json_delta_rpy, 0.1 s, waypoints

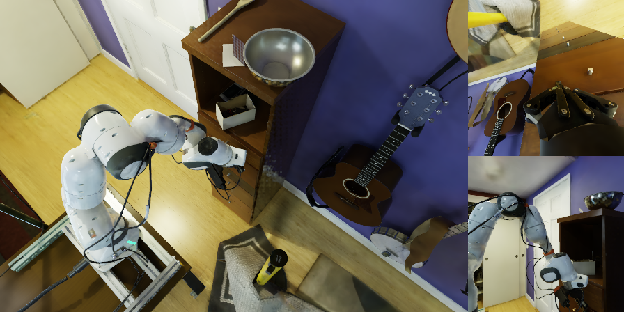R 564 -158 61, 42 -11 -90, 25 97 0, 0. Camera 116 -532 1284, 33 31 -89, 68 -73 0

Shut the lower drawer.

{"arm": {"position": {"x": 4.5, "y": -1.3, "z": 4.1}, "rotation": {"roll": -0.2, "pitch": -0.4, "yaw": -0.3}}}
